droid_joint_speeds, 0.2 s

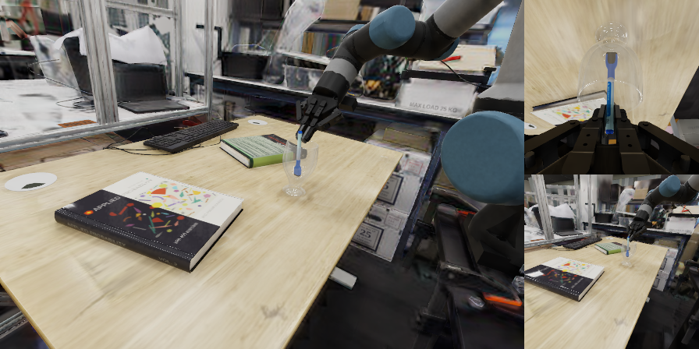R joints -227 -83 126 -111 -57 52, 434 -70 162, 17 61 -77, -96 27 0, 9. Camera 254 549 337, 37 -83 -42, -88 -45 11

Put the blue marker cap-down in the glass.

[-0.01, 0.02, 0.01, -0.02, 0.01, -0.02, 1.00]
